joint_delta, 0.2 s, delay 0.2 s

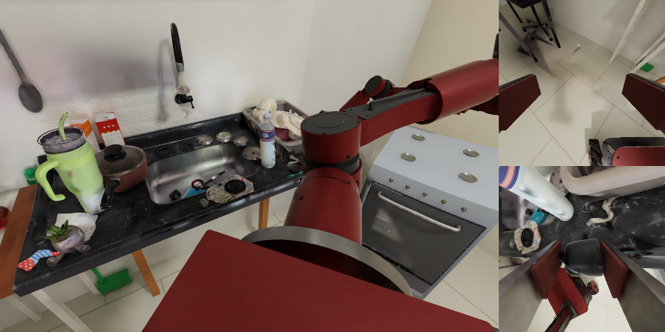R joints -13 -50 -7 -89 131 60 -19, 103 -850 130, 53 3 -85, -60 -70 -40, 39. L joints -66 -89 106 -128 18 56 -16, 470 417 -130, 76 -1 -65, 0 -100 2, 92. Torso joints 570. Base. Head -69 37. Camera 52 -54 606, 28 -75 -60, -93 -36 1

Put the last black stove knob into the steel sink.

R414528595464573592598461 B500500500
